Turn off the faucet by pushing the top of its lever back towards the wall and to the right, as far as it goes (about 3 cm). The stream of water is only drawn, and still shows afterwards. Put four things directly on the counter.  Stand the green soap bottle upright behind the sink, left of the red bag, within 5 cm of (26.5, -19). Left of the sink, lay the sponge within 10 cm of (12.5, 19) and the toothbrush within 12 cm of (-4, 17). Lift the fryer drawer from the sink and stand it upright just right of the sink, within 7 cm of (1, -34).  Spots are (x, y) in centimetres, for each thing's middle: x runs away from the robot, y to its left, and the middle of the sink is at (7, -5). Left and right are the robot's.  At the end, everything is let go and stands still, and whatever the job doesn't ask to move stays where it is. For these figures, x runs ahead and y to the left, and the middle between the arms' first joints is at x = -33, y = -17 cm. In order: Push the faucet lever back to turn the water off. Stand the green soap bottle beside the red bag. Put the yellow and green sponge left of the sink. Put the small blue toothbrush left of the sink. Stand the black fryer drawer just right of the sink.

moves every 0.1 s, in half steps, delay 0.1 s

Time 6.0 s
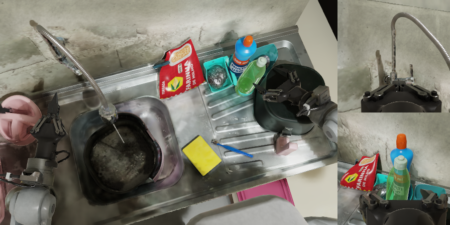C574 R572771364450554567580500560090e655698236 L424723330509496600600500491000e406747171

R463534530
R480518517500498500460
R491506503500498500460
R498502499500500500460
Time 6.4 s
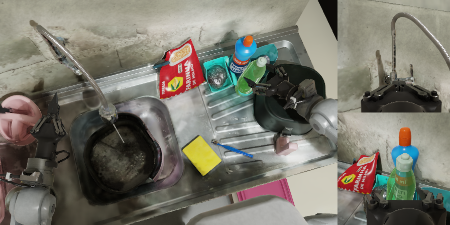C574 R567775368449554567579500561069e654697246 L424723330509496600600500491000e406747171

R501502498498500499460
R499502497498500499460
R499500497500500500460
R499502497500500500460
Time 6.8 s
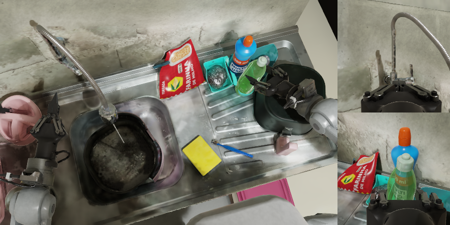C574 R567775368449555567579500561058e654697246 L424723330509496600600500491000e406747171

R499478497
R499452497
R490414499
R480388498
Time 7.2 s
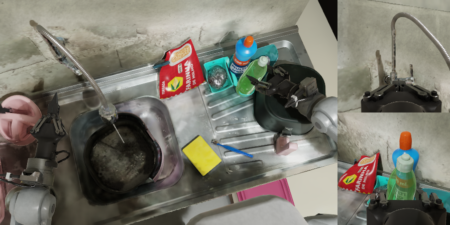C574 R567771366450557565579500561058e655698244 L424723330509496600600500491000e406747171

R470398497505498504490
R470420495506500502490
R486458498
R491476501
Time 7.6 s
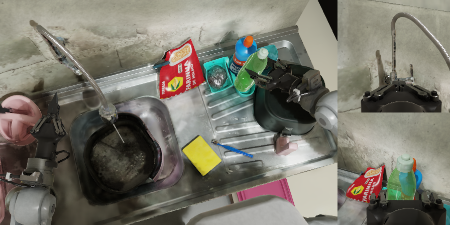C574 R563755365449556566579500561058e655700241 L424723330509496600600500491000e406747171

R501492503
R501492503
R501492503
R501492503
R499494502
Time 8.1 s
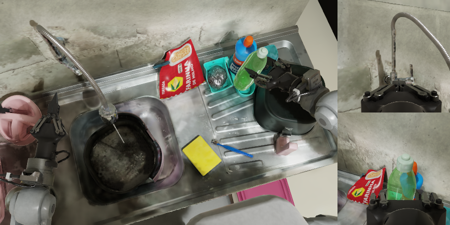C574 R562754365449555566579500561058e655700240 L424723330509496600600500491000e406747171

hold
hold
hold
R480500498
R458500495
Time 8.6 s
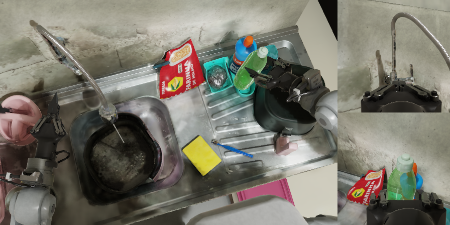C574 R562753365450555567580500560058e655700242 L424723330509496600600500491000e406747171

R414502486
R388502482
R365502475500494500490
R357502474500492500490
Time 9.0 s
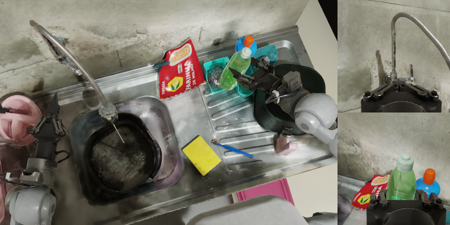C574 R547753364451554568581500559058e653698253 L424723330509496600600500491000e406747171

R353506473498492499490
R355508475498494499490
R352510479499492497490
R350514484499492497490
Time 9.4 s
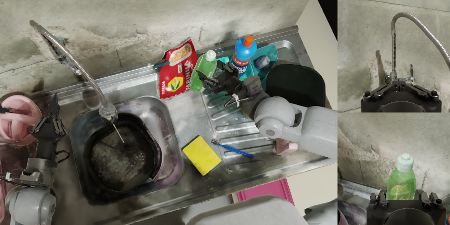C574 R521753362450554568581501559058e643693279 L424723330509496600600500491000e406747170

R353516500501494498490 L501522490494500500514
R355520507501494498490 L503544482487500500510
R358524512501494498490 L508578467477500501530
R361528517 L510602455468498502523
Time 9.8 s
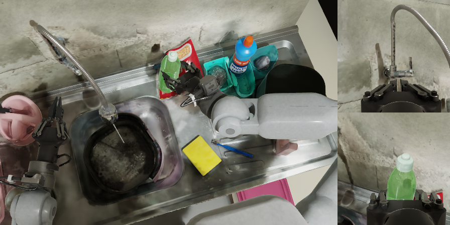C574 R494755363450554567580500560058e621692305 L425730328508504600600500492014e407745167

R395560513 L512616447465498504539
R429590507 L513618445465500504528
R466592500 L510618447463498503539
R482574497 L510612449465498504526e479452481
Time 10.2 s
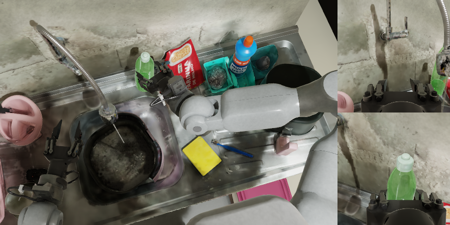C574 R476767366449554567580500561058e602697317 L427754317507529595600499493059e409740159

R492550500 L512586462474500502525e469448492
R497544497 L511564472480502502513
R499524497498498499532 L504532487491502501507
R499512497498498499532 L499512496
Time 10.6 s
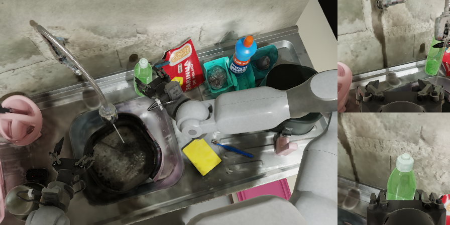C574 R475776366449554567579500561060e599701318 L429770310506544589600500493088e406733157

R499504502500500500527 L498504499
R501506503501500498509
R502506501
R502506501
